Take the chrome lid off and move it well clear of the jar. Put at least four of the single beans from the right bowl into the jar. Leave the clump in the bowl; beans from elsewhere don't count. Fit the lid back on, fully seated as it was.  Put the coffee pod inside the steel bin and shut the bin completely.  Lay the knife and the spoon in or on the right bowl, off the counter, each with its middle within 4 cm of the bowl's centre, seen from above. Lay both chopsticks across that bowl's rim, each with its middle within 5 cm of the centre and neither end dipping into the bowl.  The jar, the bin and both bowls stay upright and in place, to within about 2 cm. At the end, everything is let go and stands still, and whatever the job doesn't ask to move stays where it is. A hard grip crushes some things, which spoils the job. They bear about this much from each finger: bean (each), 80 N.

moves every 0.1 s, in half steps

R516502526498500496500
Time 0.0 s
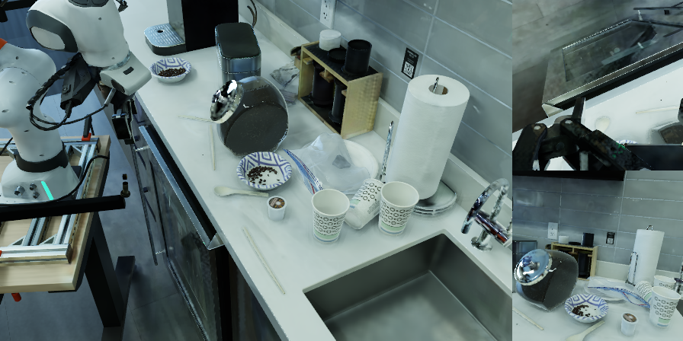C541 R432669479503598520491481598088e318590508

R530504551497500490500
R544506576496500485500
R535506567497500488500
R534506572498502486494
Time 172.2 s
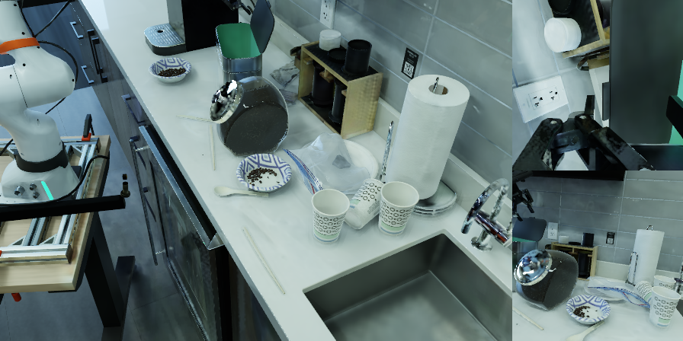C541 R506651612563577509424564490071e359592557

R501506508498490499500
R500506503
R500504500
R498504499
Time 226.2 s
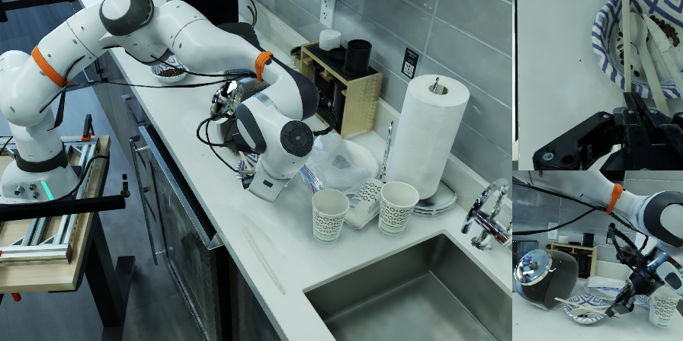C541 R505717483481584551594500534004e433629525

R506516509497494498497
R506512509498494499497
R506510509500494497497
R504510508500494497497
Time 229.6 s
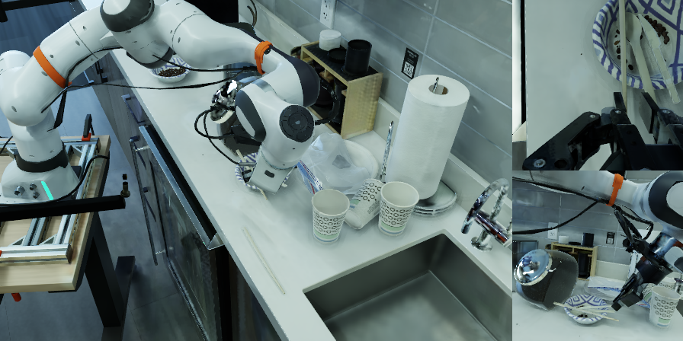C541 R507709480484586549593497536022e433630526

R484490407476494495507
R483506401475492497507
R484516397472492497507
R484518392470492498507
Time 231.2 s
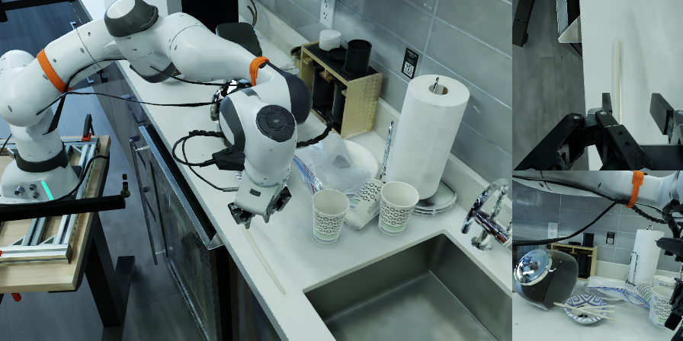C541 R502707444490596525592499539043e436634520

R504506468487496498500
R504506474490494497500
R504506481490494497500
R505506484491494499500
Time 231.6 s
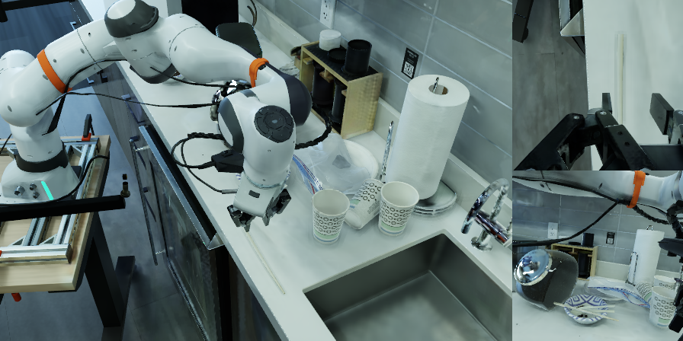C541 R502707441491597523592499539043e436634520

R505506486491496499500
R505506486491496499500
R503506490493496500500
R502506494494496501500
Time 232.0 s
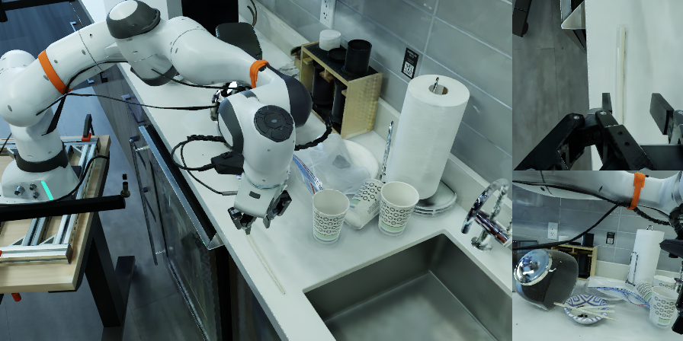C541 R502708440492598521591499540043e436636520

hold
hold
hold
R500496500
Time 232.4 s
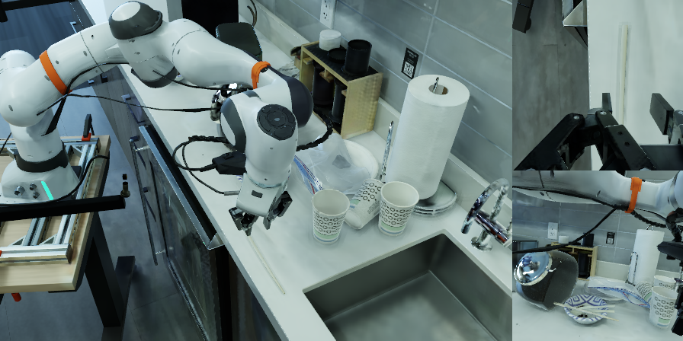C541 R503708440491598519591501542043e437638521

R500496500
hold
hold
hold
R507526493501500498489
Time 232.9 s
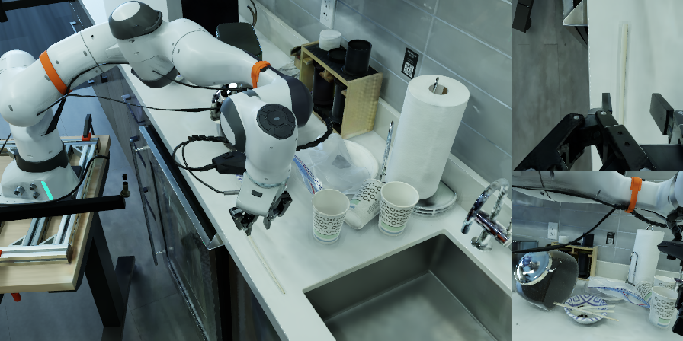C541 R503708439491598518591501542042e437638521

R516554485501500498489
R521574478500500500491
R518568479
R513566485
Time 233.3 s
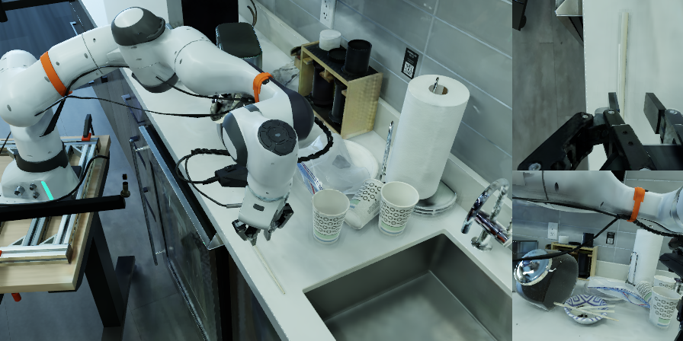C541 R504715438492598519591499541032e437640519

R510558493
R510552500
R509546501
R506536502e507532498
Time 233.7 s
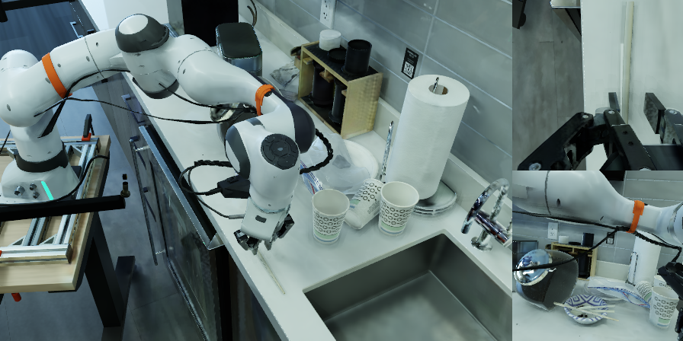C541 R505723437491598519591500541032e438644519

R504530501e506530499
R502528501
R497524500
R497520500
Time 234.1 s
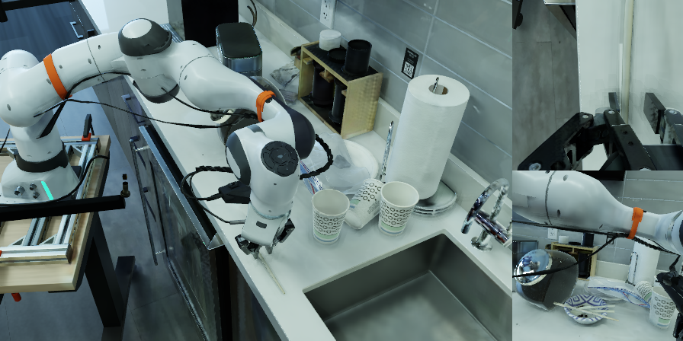C541 R506727438492598519591500541032e439647519

R498516503
R499514502
R499512502
R499512502
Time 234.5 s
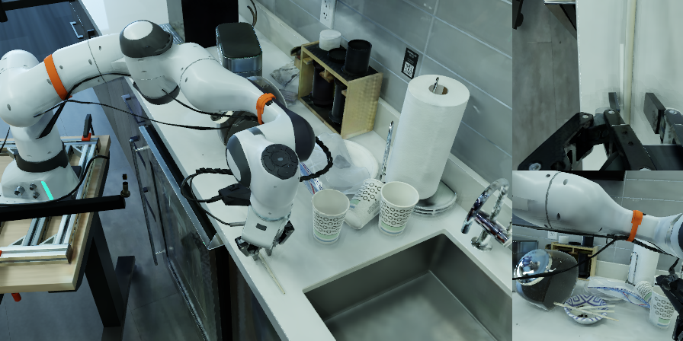C541 R505728438491598519591500541032e439648519

R499512502
R499510502
R499508502
R500508503
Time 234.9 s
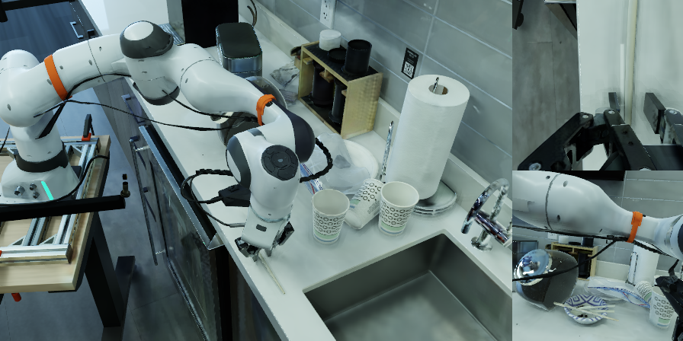C541 R505729438491598519591500541032e439649519

R500506503
R499506502
R499506502
R497506500
R497506500
R497506500
R497502500500500500491
R497500500500500500491
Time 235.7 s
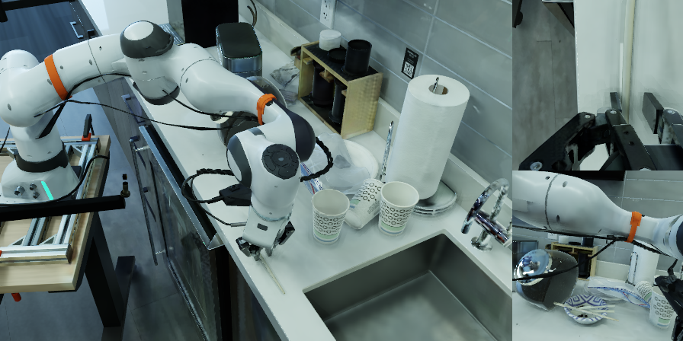C541 R506729438491598519591500542026e439649519

R496500499502500501472
R496500499502500501478
R494500498502500501481
R494500498502500501491
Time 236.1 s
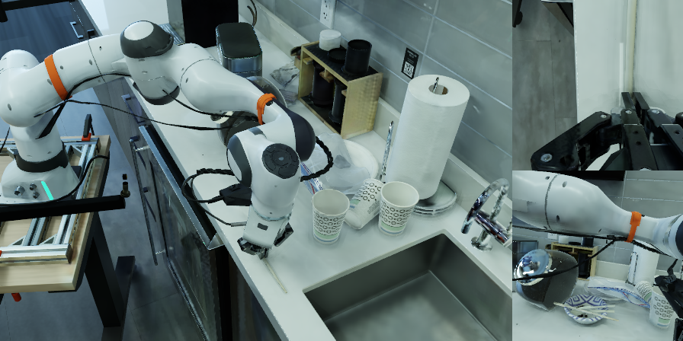C541 R506729438492598519591500542007e439649519

R494500498502500501493
R494500498502500501493
R494500498502500501493
R494500498
R496500499
R496500499
hold
R496454502
R496406502
R500396530503498500493
R508400560502496497493
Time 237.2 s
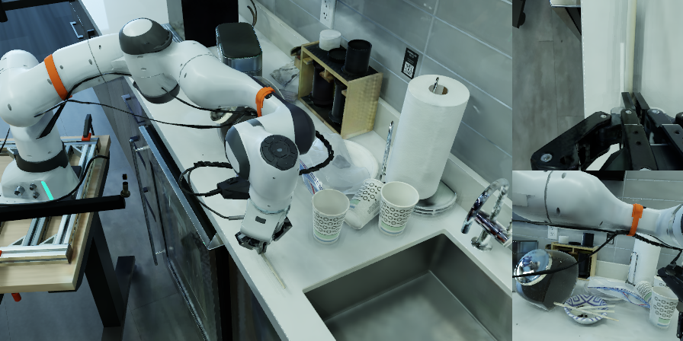C541 R505723437491598518591500542007e439647519

R514418587504494495493
R511444604504494495493
R505462612505494496493
R500474612505494496493
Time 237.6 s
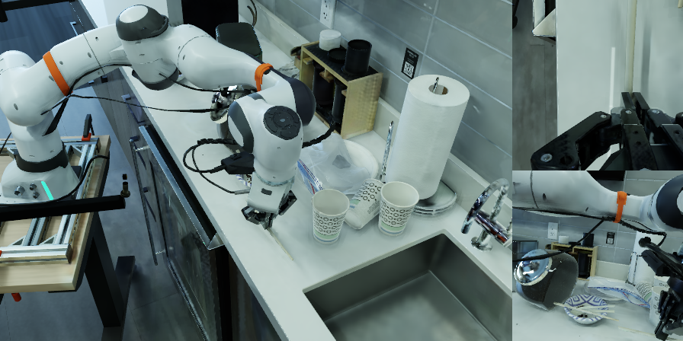C541 R509715451494598520589497546007e437643529

R497478582505498496493
R498478580504498495493
R503476581505498494493
R507474592504498491493
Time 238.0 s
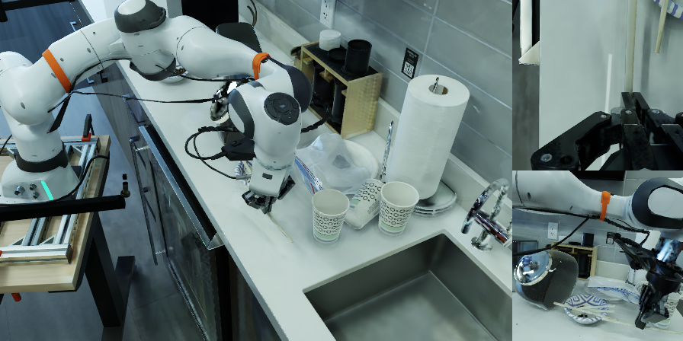C541 R508715463493598521587496548007e434642538

R509476576504498491493
R513476581505498489493
R515478585505500489493
R518478595507500488493
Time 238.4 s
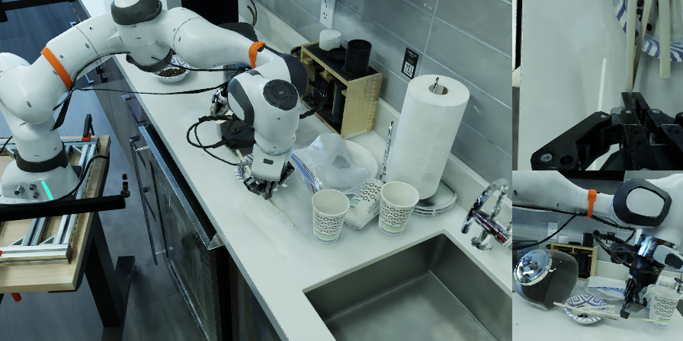C541 R509714475494598521585494552007e430640546

R515478578505500489493
R516478583505500489493
R515478588505502489493
R518478597507502488493
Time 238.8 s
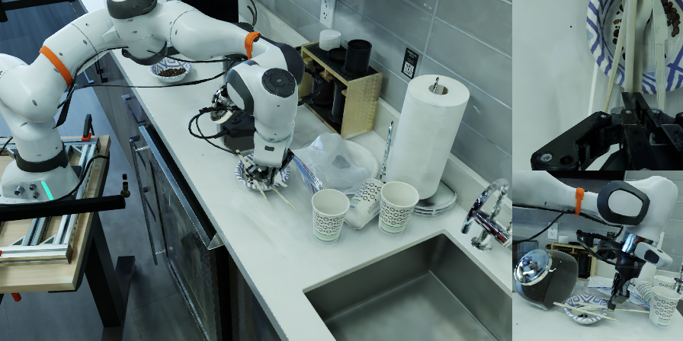C541 R510714485496597522583491554007e427639552

R516480581507504490493
R516482583506502492493
R517486579506502492493
R516488576507504490493
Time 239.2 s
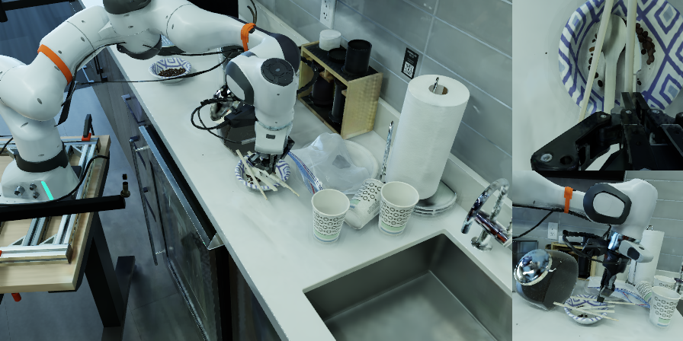C541 R512714497499597524581487557007e422638559

R515488571506504492493
R513488557506506492493
R513496539505506494493
R513504527506506495493
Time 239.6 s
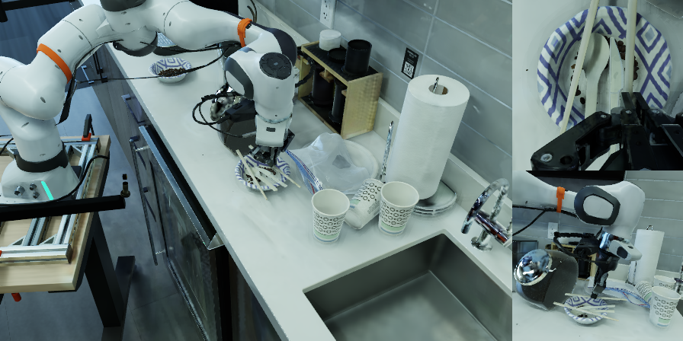C541 R513714504500597524580485558007e420638562

R511510518505508496493
R513514517505508496493
R513514517504506498493
R515514516504506498493
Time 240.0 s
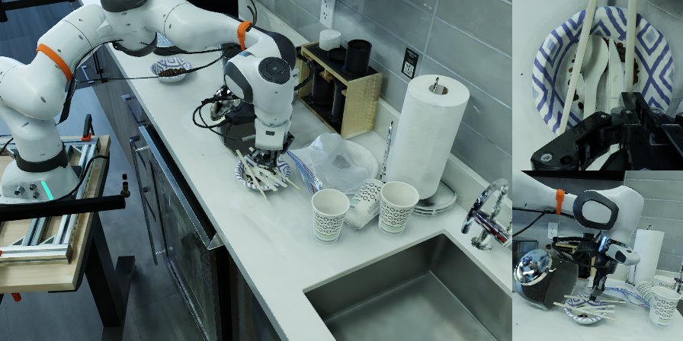C541 R513717505501597525580484557007e420639562

R515512516502506497493
R515512513502506497493
R515506511502506497493
R513502509501506498493
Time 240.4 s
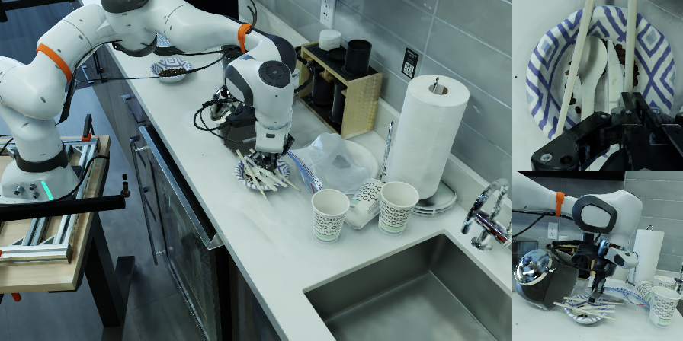C541 R513719506501597526580484557007e420639563

R513498509501506498493
R511498508501506498493
R511498508501506498493
R511498508501506498493
R511496508
R509496509
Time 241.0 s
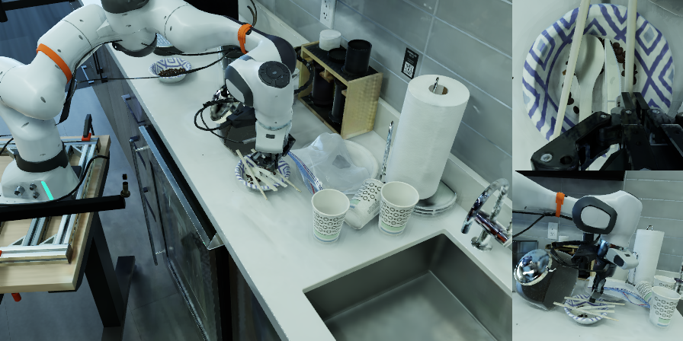C541 R514719506502597526582483555007e420639563

R507496507
R504496508
R504496505
R502496504
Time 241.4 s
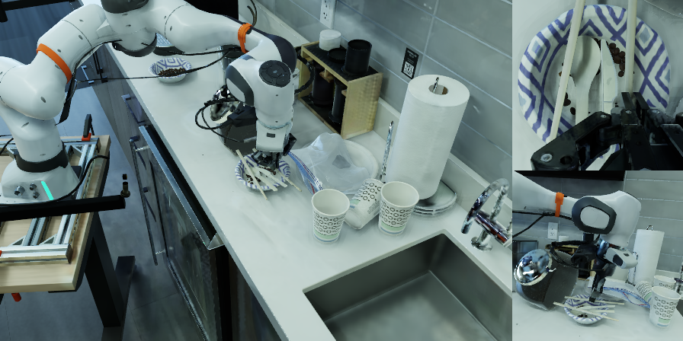C541 R515719507503597525582483555007e419639563

R500496503
R500496503
hold
hold
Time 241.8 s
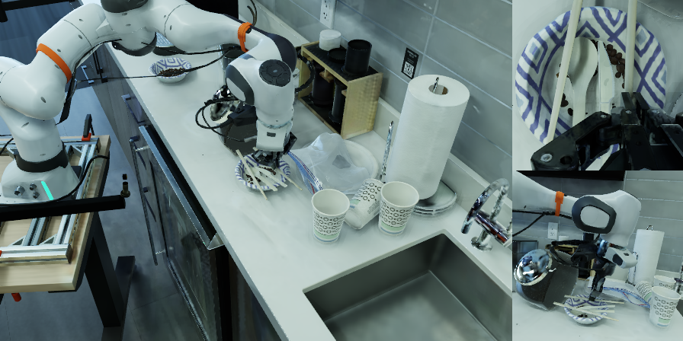C541 R515719507503596526582483555007e419639563

hold
hold
R498502496
R498502496
R498502496
R498500496
R498500496
R498500496
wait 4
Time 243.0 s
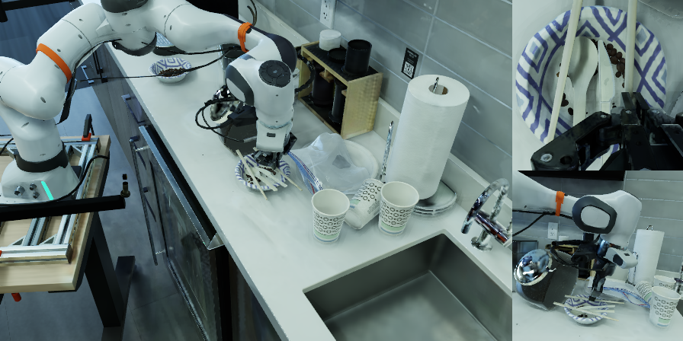C541 R515719507503596526582483555007e420638562

R498500499500498500514
R500500500500500500510
R489458495500500500509
R481414489
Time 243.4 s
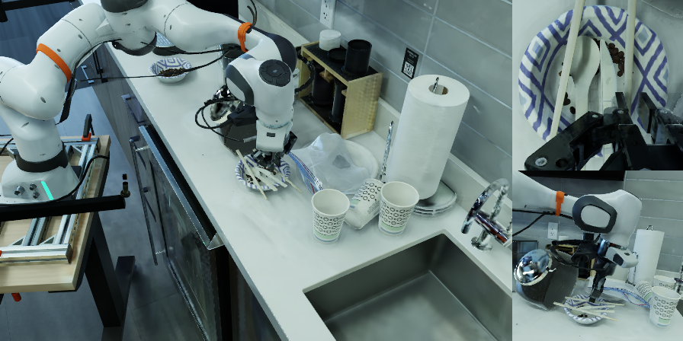C541 R515718506503597526582483555019e419638562

R458382479
R435364477
R432388485506500499523
R434420492507498498523
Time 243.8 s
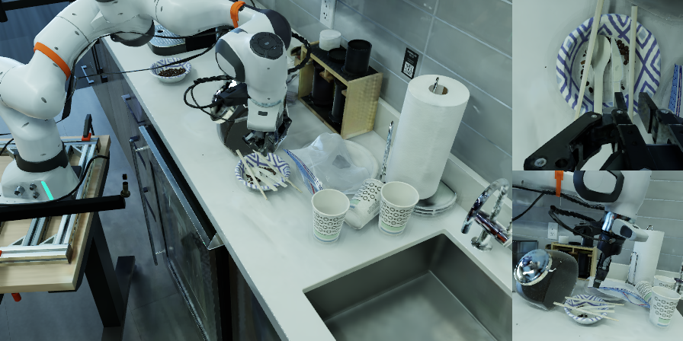C541 R509699500503597524583484554024e417631562

R443450500506496499540
R447468501504496501535
R450470501503496500540
R452468498503496500540
